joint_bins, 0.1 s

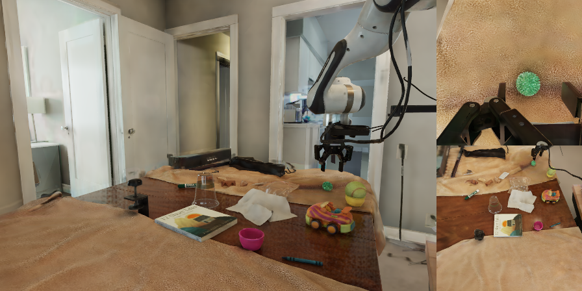R joints -30 29 -20 -109 14 137 -4, 416 -483 98, 2 -1 -100, 81 59 1, 65. Camera 203 552 315, 59 -80 -12, -80 -59 -1

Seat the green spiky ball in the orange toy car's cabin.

128 130 128 128 129 129 128 189
